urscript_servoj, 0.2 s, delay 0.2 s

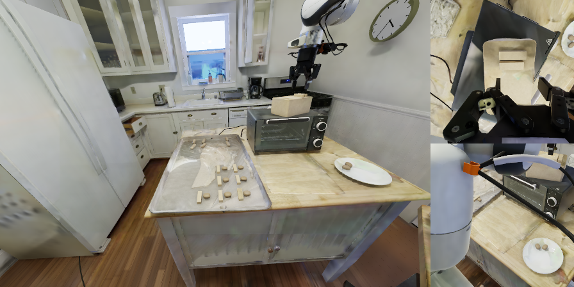R joints -40 23 16 -79 -6 101 -96, 599 -306 337, 0 2 -100, -96 29 1, 65. Camera 298 483 428, 71 -53 -47, -63 -78 -7
servoj([-0.7014, 0.3992, 0.2840, -1.3788, -0.1106, 1.7628, -1.6825])
rq_move(66)

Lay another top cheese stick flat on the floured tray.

servoj([-0.6988, 0.4386, 0.2716, -1.3247, -0.1356, 1.7549, -1.6847])
rq_move(64)
